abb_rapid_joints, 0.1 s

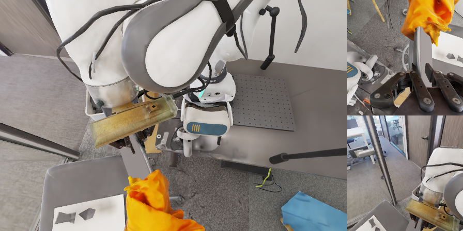R joints 23 -30 34 -151 47 128 78, 183 404 505, -15 39 -91, 81 58 11, 24. Camera 72 482 935, 7 -39 -92, -99 -17 0
MoveAbsJ [23.3,-30.1,33.6,-150.7,47.1,128.2,78.0], vmax, fine, tool0;
g_MoveTo 24.2;

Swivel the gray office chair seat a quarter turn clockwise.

MoveAbsJ [24.6,-30.7,41.7,-150.4,51.1,134.1,93.0], vmax, fine, tool0;
g_MoveTo 0.3;
